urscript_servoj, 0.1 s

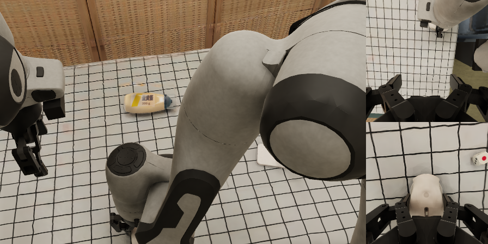R joints 37 20 13 -147 -18 165 28, 266 101 18, 0 -1 -100, -12 -99 1, 53. L joints 1 -41 1 -153 -1 112 46, 327 254 322, -1 -3 -100, -100 -2 1, 85. Camera -88 78 892, 60 -12 -79, -20 -98 0
servoj([0.6412, 0.3421, 0.2252, -2.5576, -0.3082, 2.8783, 0.4837]) # right
rq_move(96) # right
servoj([0.0108, -0.7201, 0.0140, -2.6736, -0.0197, 1.9491, 0.7947]) # left
rq_move(0) # left

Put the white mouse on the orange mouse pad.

servoj([0.5163, 0.1599, 0.3388, -2.6071, -0.1474, 2.7481, 0.3193]) # right
rq_move(217) # right
